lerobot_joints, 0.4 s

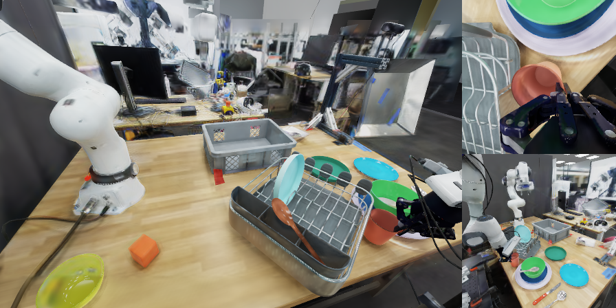R joints -33 27 34 -169 16 205 -142, 346 23 82, 23 10 -97, -82 -51 -25, 4. Camera 177 574 527, 80 -25 -55, -28 -96 3
{"j1.pos": -33.0, "j2.pos": 26.7, "j3.pos": 33.8, "j4.pos": -168.7, "j5.pos": 15.9, "j6.pos": 205.5, "j7.pos": -141.8, "grip.pos": 5}

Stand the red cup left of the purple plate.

{"j1.pos": -29.8, "j2.pos": 27.6, "j3.pos": 31.5, "j4.pos": -164.8, "j5.pos": 17.7, "j6.pos": 203.1, "j7.pos": -142.9, "grip.pos": 0}
